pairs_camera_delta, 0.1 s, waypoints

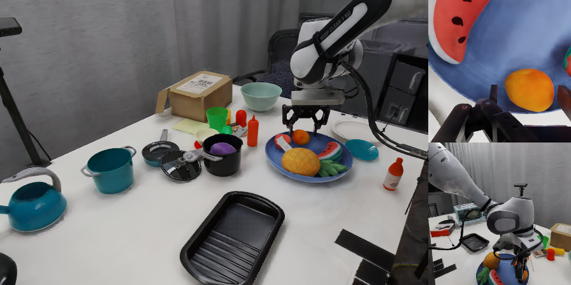R 287 -28 901, 5 85 53, -99 -2 13, 70. Camera 500, -2 -85 -53

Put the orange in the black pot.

position x=-4 y=+7 z=+0 rotation rx=-0.3 ry=-1.4 rz=+1.5 grip=-1
